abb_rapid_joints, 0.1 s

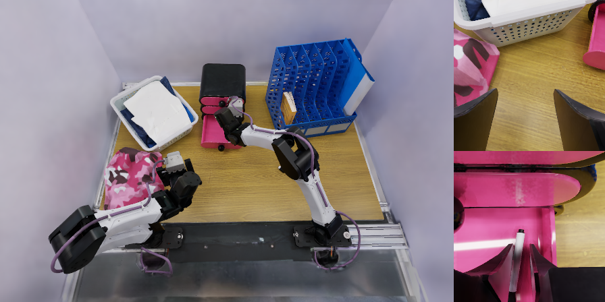R joints 42 133 94 -5 37 28, 479 6 35, 82 -6 -57, -5 -100 3, 19. L joints -51 56 12 12 -63 -33, 248 230 103, 93 27 -24, 29 -96 4, 68. Camera -170 42 962, 49 0 -87, -1 -100 0
T_ROB_R: MoveAbsJ [41.6,133.3,93.9,-4.7,36.7,27.7], vmax, fine, tool0;
T_ROB_R: g_MoveTo 19.5;
T_ROB_L: MoveAbsJ [-51.5,56.3,11.5,11.9,-63.4,-32.5], vmax, fine, tool0;
T_ROB_L: g_MoveTo 68.1;

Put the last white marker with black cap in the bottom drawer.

T_ROB_R: MoveAbsJ [42.0,123.3,92.8,-10.2,35.1,26.0], vmax, fine, tool0;
T_ROB_R: g_MoveTo 19.6;
T_ROB_L: g_MoveTo 68.3;
